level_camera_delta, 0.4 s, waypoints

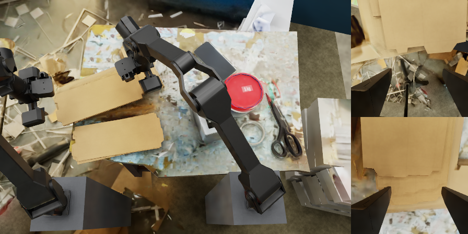R -128 893 476, -19 98 11, -40 -17 90, 65. L -443 895 365, 12 99 4, 24 1 -97, 66. Camera 982, -1 94 33, 100 1 0

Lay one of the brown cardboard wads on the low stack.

R504515493500500500501 L507516491500501499501
